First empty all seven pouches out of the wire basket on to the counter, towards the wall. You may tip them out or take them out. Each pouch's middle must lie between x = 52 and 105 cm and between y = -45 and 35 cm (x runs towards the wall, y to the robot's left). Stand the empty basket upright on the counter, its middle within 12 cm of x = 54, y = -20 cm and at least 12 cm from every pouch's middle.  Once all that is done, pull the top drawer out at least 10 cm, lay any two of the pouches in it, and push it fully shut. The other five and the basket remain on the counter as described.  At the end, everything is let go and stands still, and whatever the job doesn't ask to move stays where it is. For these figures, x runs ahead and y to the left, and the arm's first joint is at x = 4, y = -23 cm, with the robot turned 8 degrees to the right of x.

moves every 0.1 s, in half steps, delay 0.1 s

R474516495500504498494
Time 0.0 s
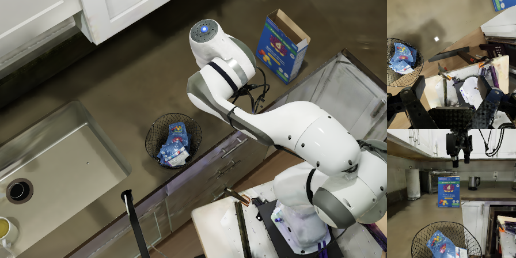C565 R526819424519598507597480514087e593752330

R448530493499508496494
R427542489499512494495
R410548492499516496494
R403546497497518495494
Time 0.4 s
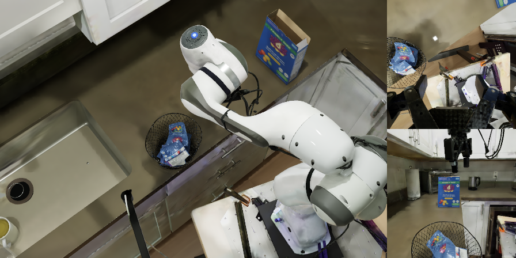C565 R520825421523597506597477511080e590751334

R402544501497518495500
R402542503497518495494
R400542505497518495494
R401540507499516496500
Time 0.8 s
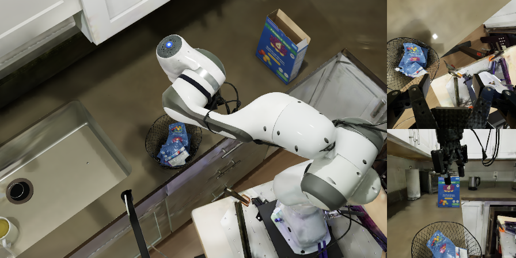C565 R509832418526597503597474504071e584748342

R399540507499516496494
R399542507499516496494
R400542505499518496500
R398542504497518495494
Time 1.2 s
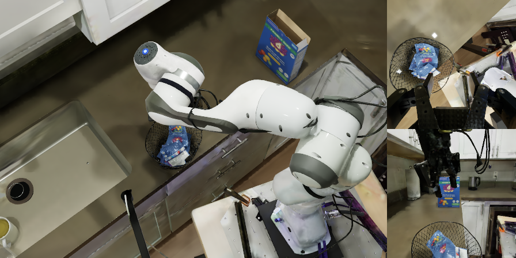C565 R496840417530595501595470496063e576748357

R396544504497518495494
R396544502495518495500
R397544498495518495494
R397544494493518493494
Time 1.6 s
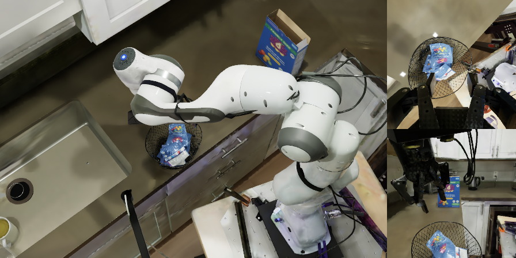C565 R484846416531595499594469490056e569750371

R402542491493518493495
R404546491494518491494
R410546492495518491494
R418544496495516491494
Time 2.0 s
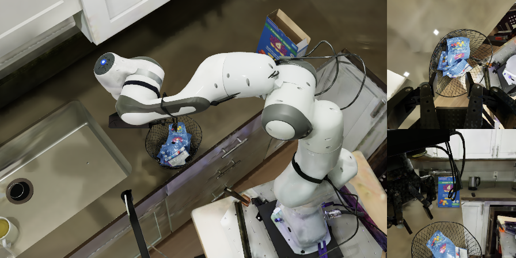C565 R470855414534594495592466483044e559758387

R439530499497514493500
R461530503497510493500
R481528507499508496500
R491526506501504496500
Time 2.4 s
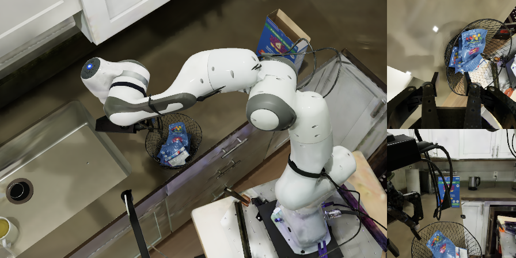C565 R464861413535593491591464480044e552764394

R495524505
R493520505
R491518505
R491518506
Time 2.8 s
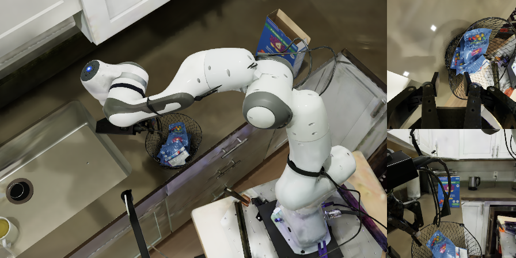C565 R464865413537592490590462480044e551766396

R491520506
R493522507504504501500
R493520505
R493514505
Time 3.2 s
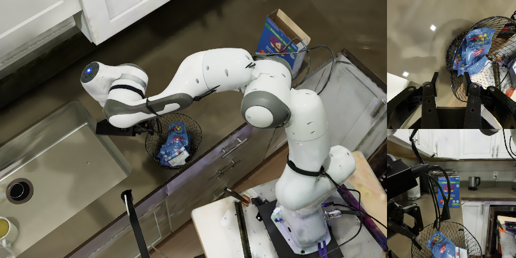C565 R464868413537592490590461479044e550767396

R493508505
R493504507
R493502507
R493502507
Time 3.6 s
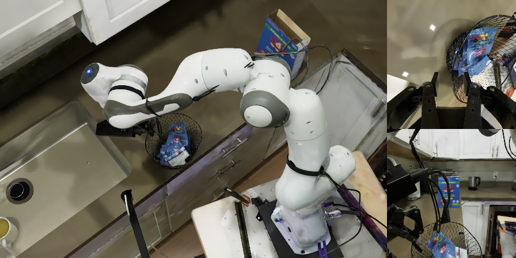C565 R464869413537592490590461479044e550768397

R495502505
R497500504
hold
hold
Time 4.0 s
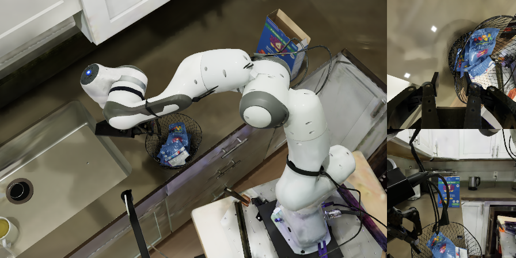C565 R463869413537593491590462478044e549768396

hold
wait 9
R509520497
R517538495
R523556494
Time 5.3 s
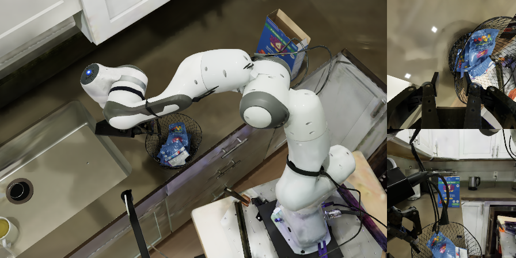C565 R463870413537593491590462477044e549767396

R530566493
R523550494500500502460
R515530497500500502460
R509512497500500502460
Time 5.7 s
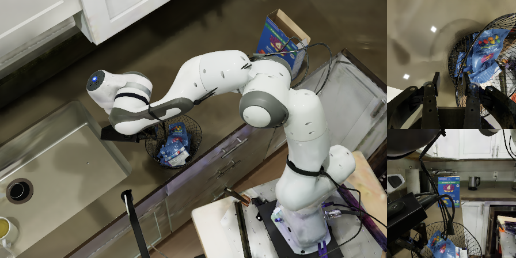C565 R466878413537593491590462478036e550768397

R504502501500500502469
R504500501500500502479
R504500501500500502488
R506500499
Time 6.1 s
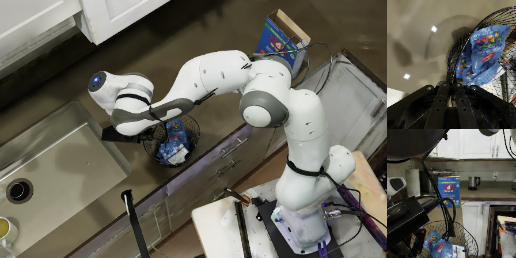C565 R466878413536593491590463478003e550767397

R505500497
R505500497
R503500496
hold
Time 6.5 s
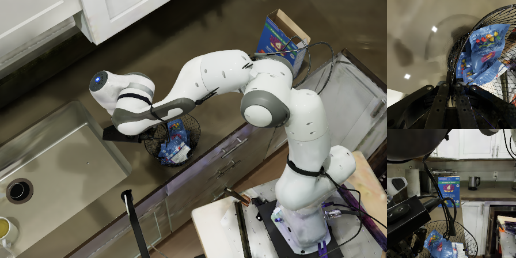C565 R467878413536593491590463477003e551767397

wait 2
R500474498500500502497
R498446498501500504497
R498418500503500509497
R500398500502500511497
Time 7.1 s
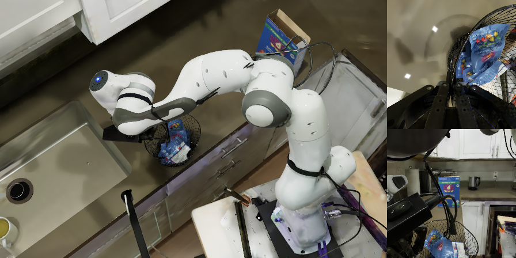C565 R467876413535593491591464477003e552766396

R505416497501500506497
R511442498
R513470494
R511486494
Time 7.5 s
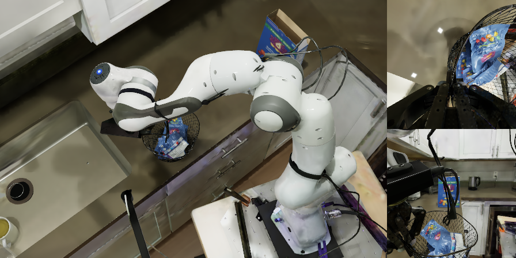C565 R466866413530595494592470476003e555761392

R509490494494498497497
R505488495494500497497
R505486497
R502486500
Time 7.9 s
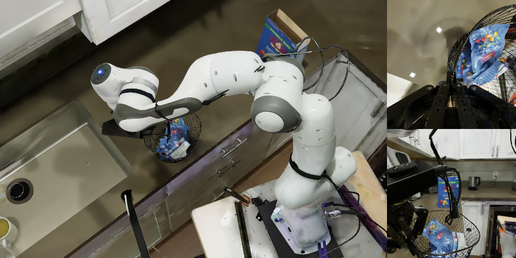C565 R467866412531595493592468477003e556761391

R498486502
R495490503
R493494503
R496500501
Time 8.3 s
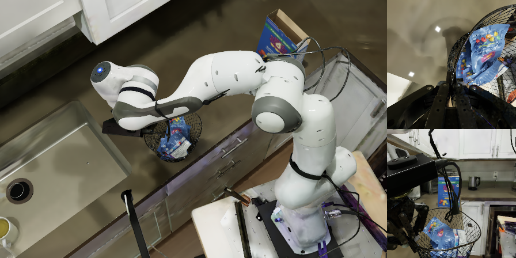C565 R467865412532595492592467477003e556761391

R496502499
R496504499
R496504499
R496504499
R496504499
R496504499
R498504500
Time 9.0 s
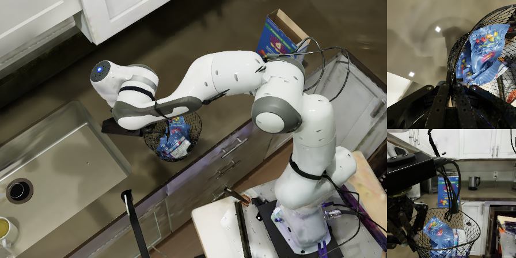C565 R467864412532595492592467477003e556761391

hold
hold
hold
hold
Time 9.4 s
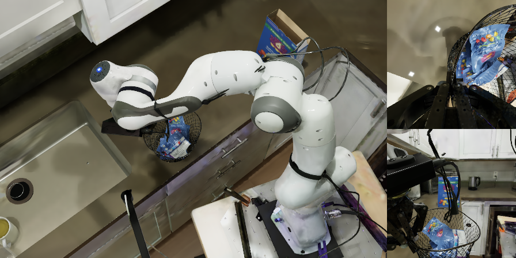C565 R467865412532595492592467477003e556761391

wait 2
R502484523503494517497
R506468544505488531497
R511452565508482546497
R527444576511480551497
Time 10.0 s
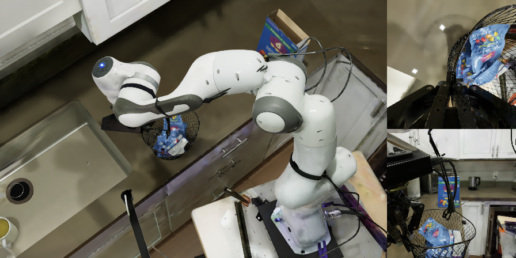C565 R464862417521597491596478481003e559758388

R537444576515480551497
R544448573517480552497
R545460569517482552497
R544468571518482550497
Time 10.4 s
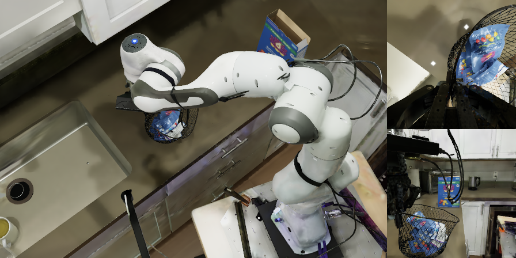C565 R464852428494599492599506491003e569751378

R546480575518484550497
R543488579515486551497
R543496581511488551497
R542502583509490550497
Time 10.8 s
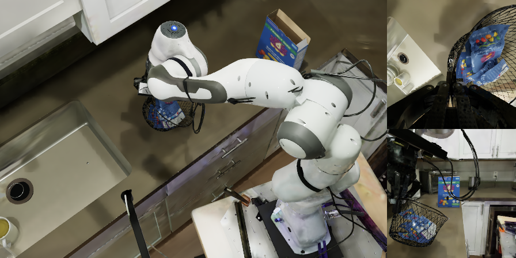C565 R466848436470595491595530499003e574749370

R540506584507490550497
R536510584507490550497
R534510583506492548497
R532514585506492548497
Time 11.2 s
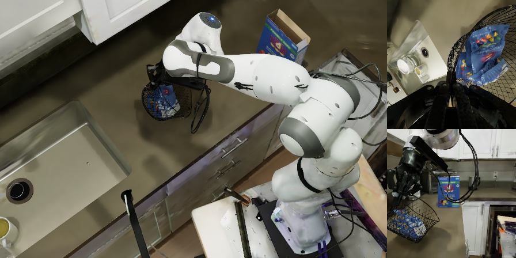C565 R469846447442581486581559507003e576748372

R530516583502490547497
R528516580500488549497
R523512579498488548497
R518508582496490548497
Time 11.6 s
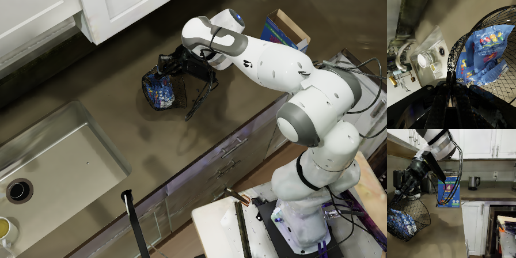C565 R472847455427565482565575511003e577750378

R504510570494492544497
R494510558495494540497
R474512532494496533497
R461512513495498528497
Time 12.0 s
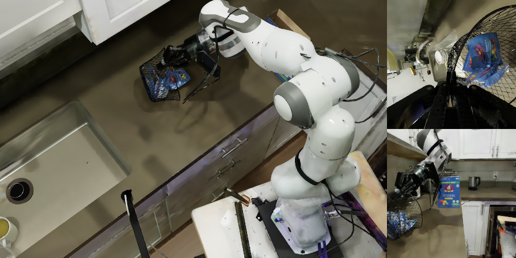C565 R471846464414544475542590512003e577754391

R452512498494500521497
R446512486495502517497
R443514480493504515497
R441516477493504515497
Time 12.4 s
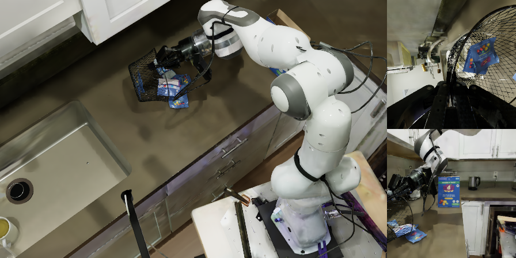C565 R464846463410533473532594511003e576757397

R441520477494504513497
R439522477494504511497
R433526478494504509497
R425526477495506507497
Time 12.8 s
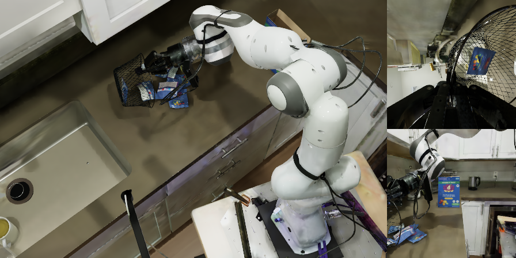C565 R452845457407523471521597508003e573759400

R419530476495506505497
R417532477497508504497
R417534477498508502497
R416536479498508502497
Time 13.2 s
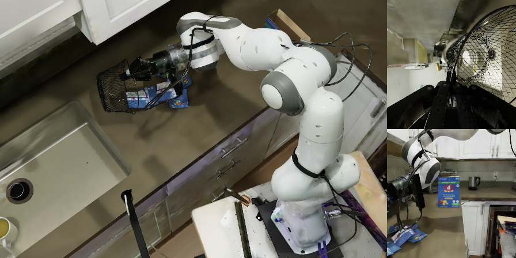C565 R440844451406516470515599506003e569762403

R418536479496506501497
R422536482496506501497
R445536492496506497497
R464530500496508501497
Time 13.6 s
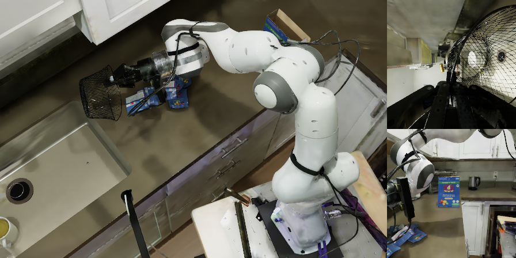C565 R426844445405510469509599504003e564766407

R479522504495508503497
R501484508497508504497
R515450507498506502497
R522454504
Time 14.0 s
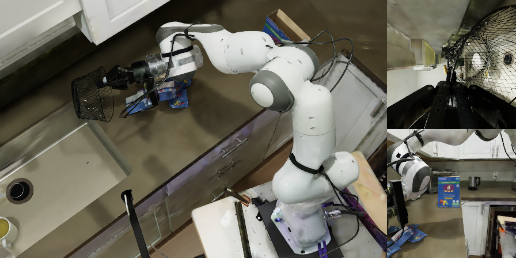C565 R422842445405505471504600503003e562768408

R524470502497504495497
R525496498495504491497
R523512494494504491497
R523522494494504491497
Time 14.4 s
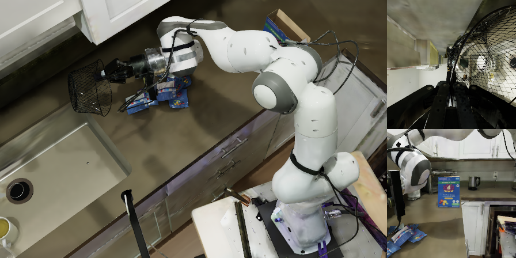C565 R422835446404504471502600505003e564766406

R523524494494504491497
R521520494495504491497
R517514497497504491497
R511506498499502494497
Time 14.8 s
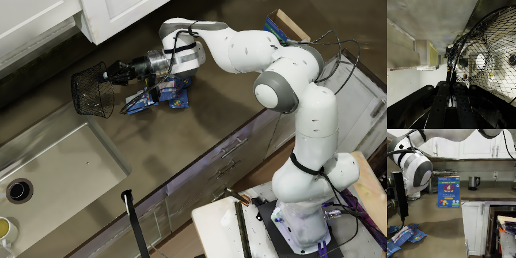C565 R424838446404505472504600502003e564766406

hold
hold
hold
R496502501
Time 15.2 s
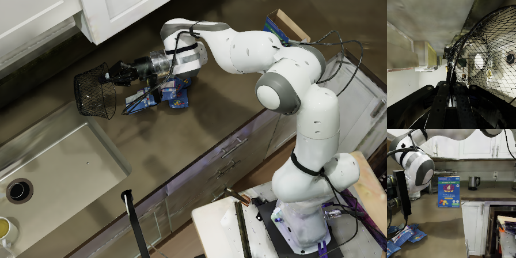C565 R426838445404507472507600502003e565764405

R498504502
R498504502
R523502508505500485497
R550500517510500469497
R575496521514500456497
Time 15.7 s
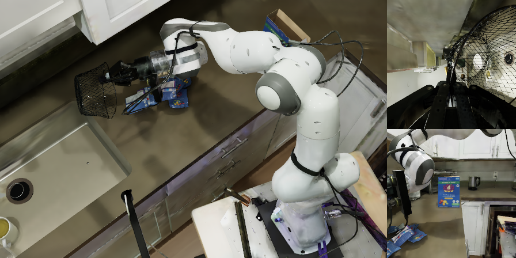C565 R427839446405512473512599503003e566763402

R593486523517500450497
R602482520517500448497
R605486517516500446497
R605492515516500446497
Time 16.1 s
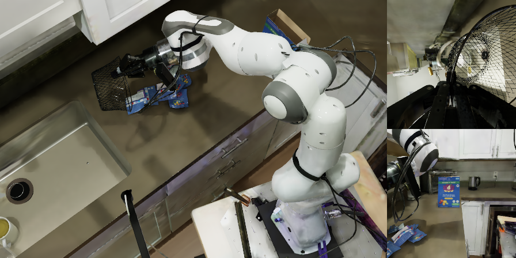C565 R438837451410534474533594509003e569757395

R603498516516500446497
R603504516516500446497
R603510516516500446497
R605518517516500446497
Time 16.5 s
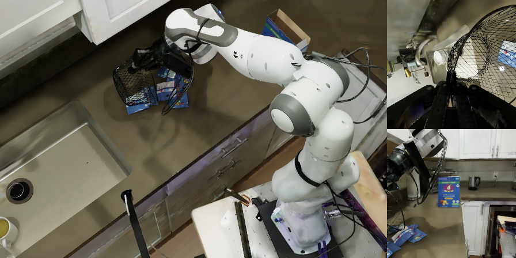C565 R452836454423559478557581516003e573752384

R605524517515500448497
R605530513513500448497
R608534511513498448497
R581526504507498463497
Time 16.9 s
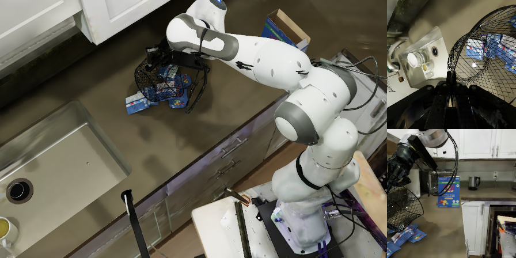C565 R466839457441579485576561522003e575750378

R582526504507498463497
R590528506507498459497
R577524503506496465497
R581524504507496463497
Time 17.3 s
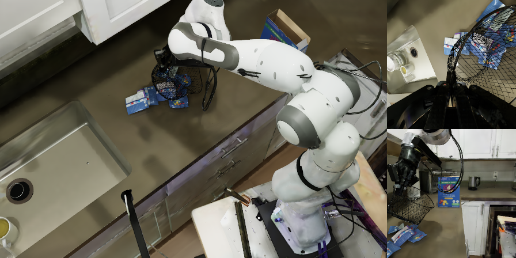C565 R477843459457590490586544524003e576749376

R590526506508498457497
R576522505506498465497
R582522506507498461497
R592524510508498457497
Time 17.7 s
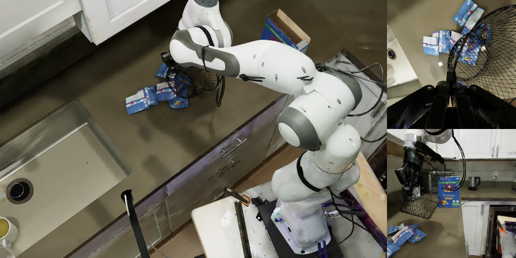C565 R488847460475597495593525526003e577749374

R578520508506498465497
R584522509507498461497
R594524510508498457497
R580520508507498463497
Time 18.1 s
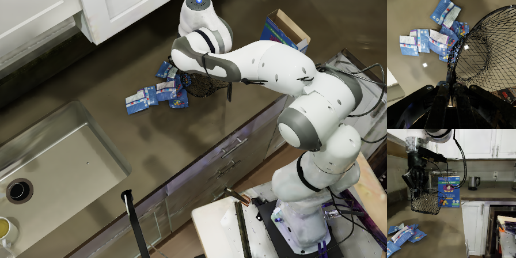C565 R499850462494600500596506527003e577749374

R579528512507498461497
R580540516508498457497
R565536513506498465497
R551554519504498466497
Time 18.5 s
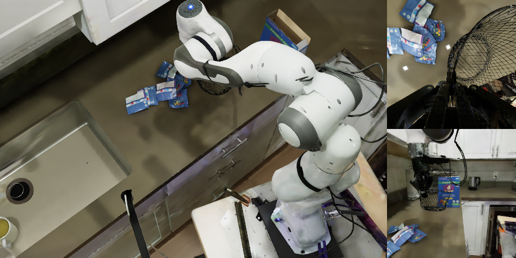C565 R509854464511599506596487526003e576749375

R544568524504498466497
R542578528504498464497
R536582529502498466497
R528578527501498470497
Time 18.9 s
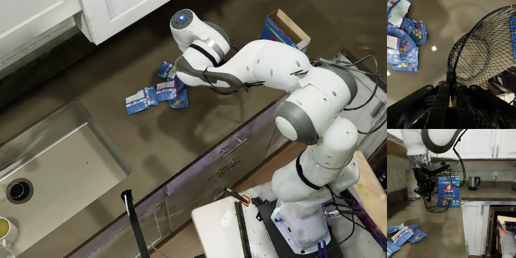C565 R514862467524597509593475526003e575750380

R520564526501500474497
R516550527502500476497
R512538526502498480497
R510530526499498482497
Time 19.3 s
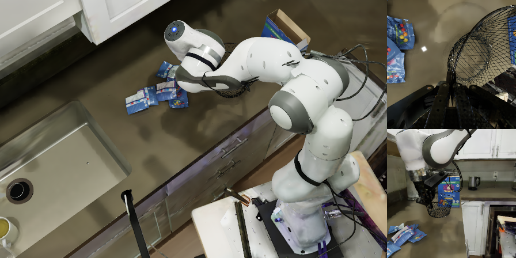C565 R517872468533594511590465525003e572753387

R510520522499498484497
R509516520498498487497
R507516517498498487497
R507518516498498489497
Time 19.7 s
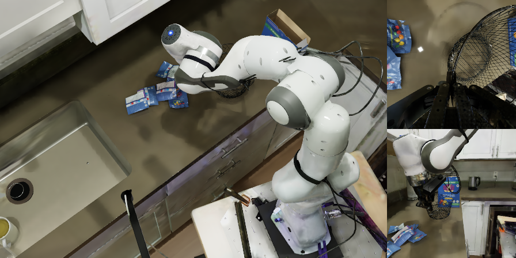C565 R518875469536593512589462525003e571755391

R507522516500498490497
R507522516500498490497
R507518516500498490537
R505514517499498492537
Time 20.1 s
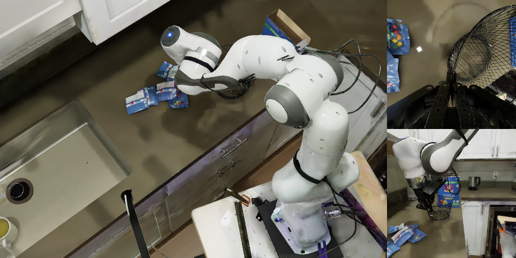C565 R518877469538592512589461524006e571755392

R505510517499498492534
R506510513497498493525
R504510513497498493516
R504510513497498493507
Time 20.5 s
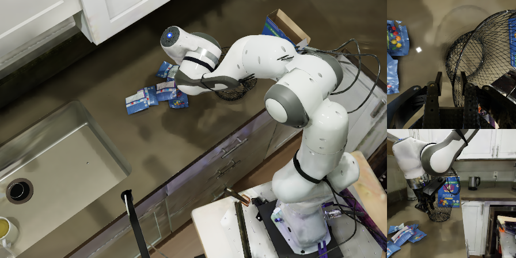C565 R518877470538592512589460524037e570756392

R504510511497498493500
R503508507497498493500
R501504504
hold
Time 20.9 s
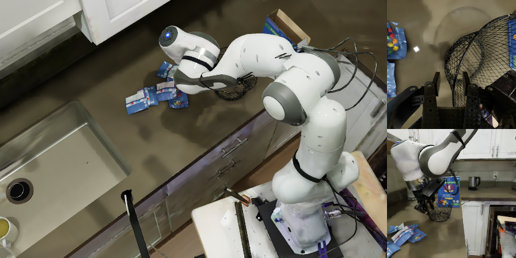C565 R519879471540591511587458525041e569757394

hold
R502496500
R502496498
R502498498
